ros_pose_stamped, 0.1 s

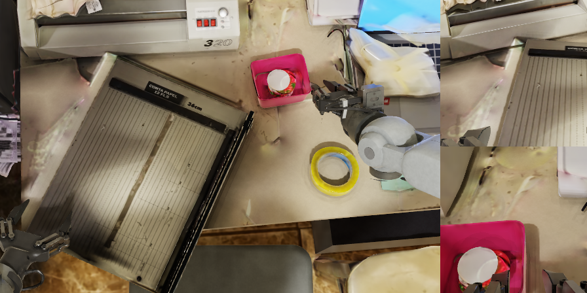R 574 -221 107, 65 26 -72, 23 -96 -14, 32. L 294 328 178, 79 -22 -58, -27 -96 0, 89. Camera 113 -1 1287, 26 0 -96, -1 -100 0
right_pose: {position: {x: 0.5739, y: -0.2212, z: 0.1065}, orientation: {x: -0.923, y: -0.082, z: -0.361, w: 0.108}}
right_gripper: {position: 0.0320}
left_pose: {position: {x: 0.2936, y: 0.3283, z: 0.1775}, orientation: {x: 0.879, y: -0.121, z: 0.457, w: 0.061}}
left_gripper: {position: 0.0894}

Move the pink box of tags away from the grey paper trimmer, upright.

right_pose: {position: {x: 0.5775, y: -0.2183, z: 0.0992}, orientation: {x: -0.923, y: -0.074, z: -0.362, w: 0.105}}
right_gripper: {position: 0.0322}
